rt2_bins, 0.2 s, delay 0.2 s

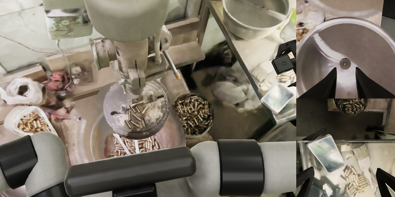R 273 -502 464, 14 20 -97, 97 14 17, 89. L 222 381 204, 14 -44 -89, -96 -30 -1, 27. Camera -78 -10 1203, 42 -8 -91, -19 -98 0

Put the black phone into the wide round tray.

0 127 113 113 123 133 145 3 128 128 128 128 128 128 177
